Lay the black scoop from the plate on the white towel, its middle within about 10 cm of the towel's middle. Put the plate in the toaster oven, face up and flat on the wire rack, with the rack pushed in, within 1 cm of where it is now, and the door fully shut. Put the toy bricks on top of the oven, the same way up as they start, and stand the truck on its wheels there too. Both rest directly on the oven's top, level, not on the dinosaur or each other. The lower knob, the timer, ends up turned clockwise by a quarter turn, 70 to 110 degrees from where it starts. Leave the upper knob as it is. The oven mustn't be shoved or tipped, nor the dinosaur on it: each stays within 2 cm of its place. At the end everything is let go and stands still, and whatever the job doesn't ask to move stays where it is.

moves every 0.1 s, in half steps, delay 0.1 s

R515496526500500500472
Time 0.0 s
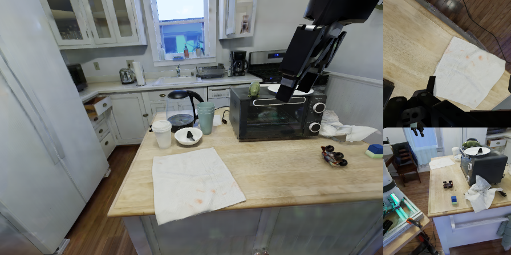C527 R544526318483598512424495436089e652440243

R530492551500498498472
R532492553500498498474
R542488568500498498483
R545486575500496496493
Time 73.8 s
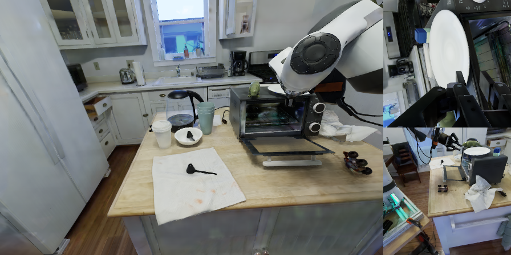C527 R591544394543543580480590462026e627440277

R504498498
R504498498
R502496498
R502496498
R502496498
R502496498
R502496498
R502496498
R502496498
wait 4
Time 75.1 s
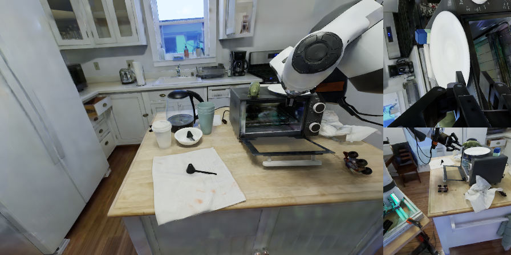C527 R591543394543543580481590462026e628440277

hold
R498498502500500502500
R496496504501502506500
R504504514500502502500
R513514523
R518522534500500500500
R519526542
R513528539
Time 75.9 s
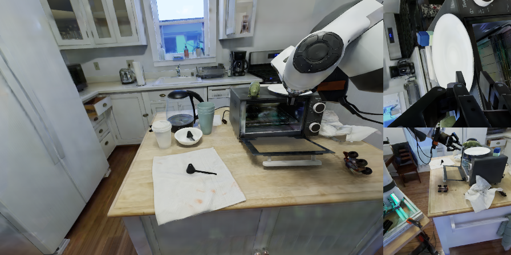C527 R594543396544542580482591462026e628440277

R506530538
R498526538
R496526539
R494524535501500506500
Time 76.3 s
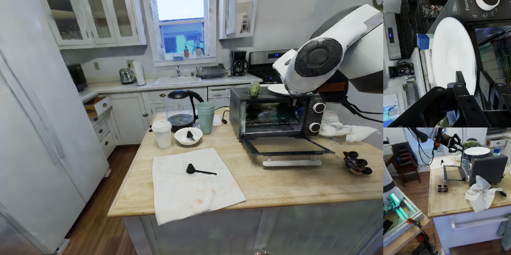C527 R597545398544542580483591462026e627440279

R496524533501500506500
R496524533501500506500
R494522531501500508500
R495522531501500508500
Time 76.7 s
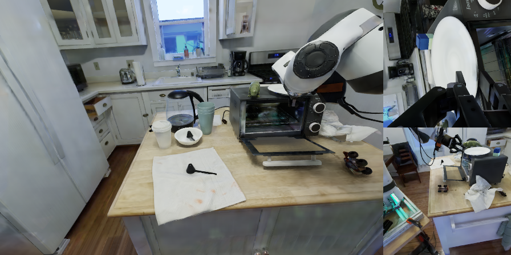C527 R597546400544542579483591462026e627441280

R495520531501500508500
R493520527501500506500
R491518525501500506500
R491518523501500506500
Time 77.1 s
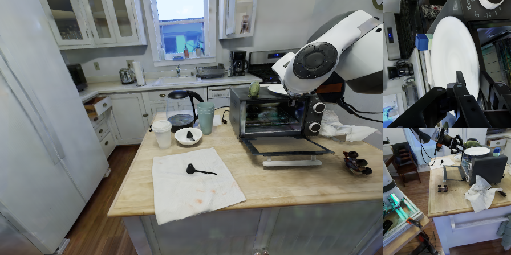C527 R598547401544542579483591461026e626441281

R490516521501500506500
R490516521501500506474
R490516519501500508474
R492514519501500506477
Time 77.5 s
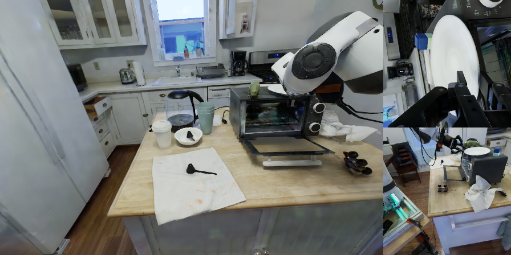C527 R597547402543542579482591461014e626441282

R495510513502500504486
R497504508502500502495
R496502502
hold
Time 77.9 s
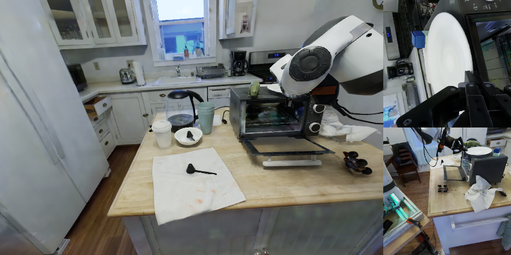C527 R597549405543542580481591462003e625442284

R498500496
R497500494
R497500494
R499500494
R499500494
R499500494
R499500494
R500500496
R502500496
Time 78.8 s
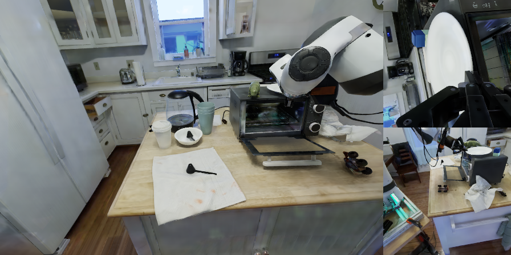C527 R596549405542542580481591462003e625442284

R504500496
R504500496
R504500496
R504500496
R504500496
R504500496
R504500496
R504500498
R504500498
hold
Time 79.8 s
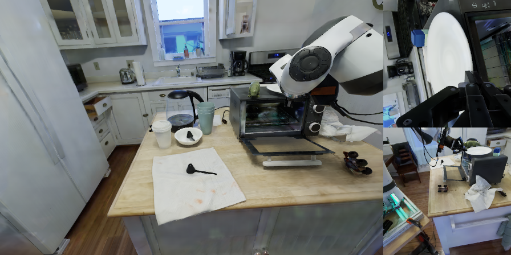C527 R596549404542542580481591462003e625442283

hold
R502482500
R502464500
R498440484
R494418468
R489424441
R487436419
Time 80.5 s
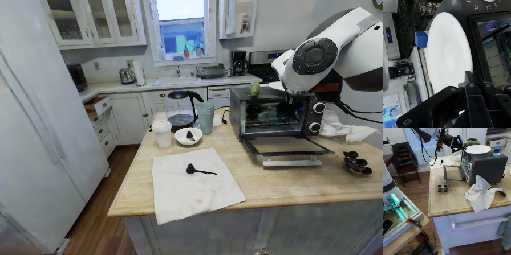C527 R596543401542544580478590462003e628440279

R487452409499498494497
R489470405499498492497
R489482405501500492497
R492488410501500492497
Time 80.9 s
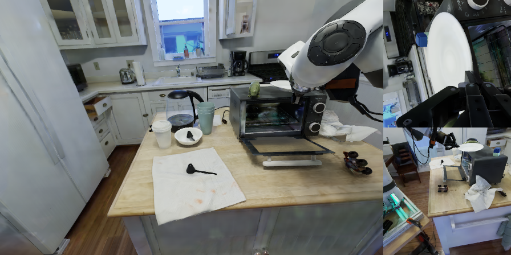C527 R593542387540545580478589461003e633438271

R488498415503500494497
R484506417504500496498
R485512423504500496497
R480524430504500496498
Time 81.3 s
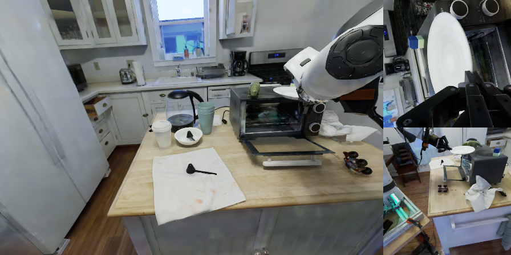C527 R591546374540545580480589460003e634438267

R477534438506498495498
R476538448506498495497
R472552469506498495498
R467564492504496496497
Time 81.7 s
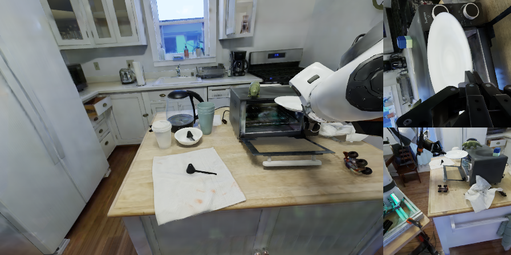C527 R588554364538545581481589459003e632438267

R463566508504496496498
R458564539506492495497
R453560566506490497497
R451552582506488497498
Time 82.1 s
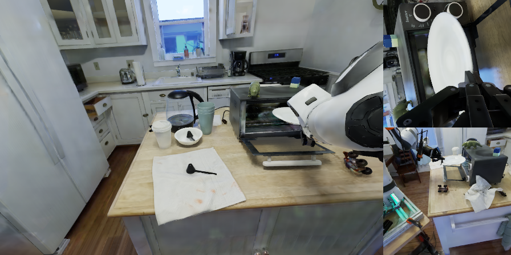C527 R586565363535544582483590459003e625440273

R457548602504488498498
R461544613502488498497
R464536609502490500498
R469526612500492500498
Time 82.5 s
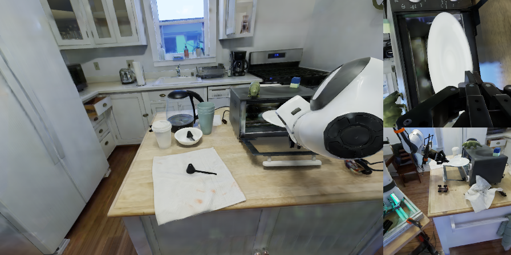C527 R583571374531543585486590459003e617443282

R473516614500492500497
R476508620500492500498
R478504623
R480502625
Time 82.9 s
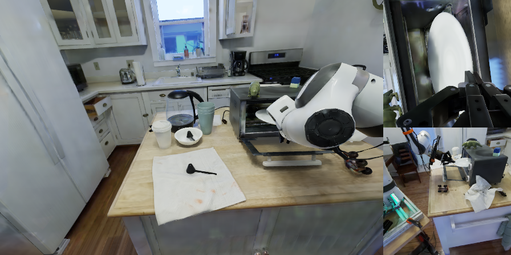C527 R582573387528543586486590459003e614447289

R482502619
R481502599
R482504589500496496498
R481502579499496494498
